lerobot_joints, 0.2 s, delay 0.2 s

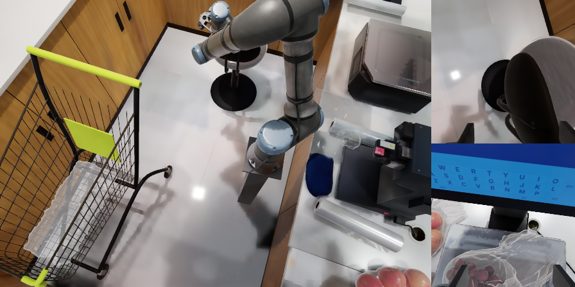R joints -71 -54 -112 -76 81 16, 380 -385 411, 48 1 -88, 1 -100 0, 87. L joints 48 -116 -115 -20 77 -25, -327 881 25, -9 38 -92, 35 88 33, 88. Camera -113 -96 1048, -9 39 -92, 97 23 0
{"right_j1.pos": -71.2, "right_j2.pos": -54.0, "right_j3.pos": -112.4, "right_j4.pos": -76.3, "right_j5.pos": 81.3, "right_j6.pos": 15.6, "right_grip.pos": 99, "left_j1.pos": 48.3, "left_j2.pos": -115.9, "left_j3.pos": -115.3, "left_j4.pos": -19.8, "left_j5.pos": 77.0, "left_j6.pos": -24.8, "left_grip.pos": 100}

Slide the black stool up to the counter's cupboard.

{"right_j1.pos": -71.2, "right_j2.pos": -54.0, "right_j3.pos": -112.4, "right_j4.pos": -76.3, "right_j5.pos": 81.3, "right_j6.pos": 15.6, "right_grip.pos": 99, "left_j1.pos": 42.3, "left_j2.pos": -116.3, "left_j3.pos": -107.3, "left_j4.pos": -33.6, "left_j5.pos": 83.5, "left_j6.pos": -37.0, "left_grip.pos": 100}
